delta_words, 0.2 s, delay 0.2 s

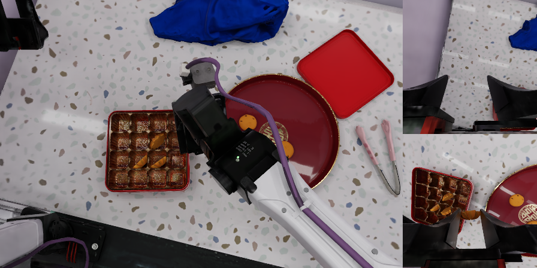R -8 619 144, -28 80 53, 95 15 28, 46. L -336 516 309, 1 72 70, 100 0 -1, 89. Camera 735, 1 98 21, 100 -1 0

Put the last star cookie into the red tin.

R left 63 up 34 near 2 tipaway 19 ccw 18 tipleft 4 close 15 L right 0
